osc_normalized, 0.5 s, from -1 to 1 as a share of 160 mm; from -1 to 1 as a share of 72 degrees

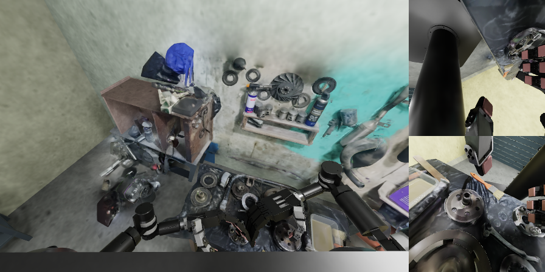R 309 -333 101, -96 28 -8, 23 61 -76, 114, tips -36 85 166, 53 207 224, 48 234 200, 46 250 165. L 260 -69 107, -63 -66 41, -24 66 71, 113, tips -31 -93 163, 44 -214 209, 36 -238 183, 28 -252 150. Base. Camera 108 -2 914, 71 0 -71, 0 -100 0

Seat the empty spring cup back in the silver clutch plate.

[0.009, -0.011, -0.017, 0.000, -0.002, 0.001, -0.95, 0.000, 0.000, 0.000, 0.000, 0.000, 0.000, 0.000, 0.000, 0.000, 0.000, 0.000, 0.000, 0.000, -0.011, -0.021, 0.000, -0.008, 0.006, -0.86, 0.000, 0.000, 0.000, 0.000, 0.000, 0.000, 0.000, 0.000, 0.000, 0.000, 0.000, 0.000, 0.000, 0.000, 0.000]
